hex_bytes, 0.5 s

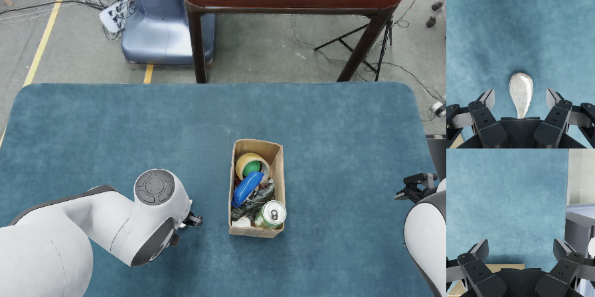R 363 572 88, 1 100 -1, -4 -1 -100, 85. L -116 812 133, 0 100 0, -94 0 35, 70. Camera 863, 0 92 39, 100 0 0

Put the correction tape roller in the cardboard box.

8008008008008008000007EE8048EE7F67FE7EC2C6
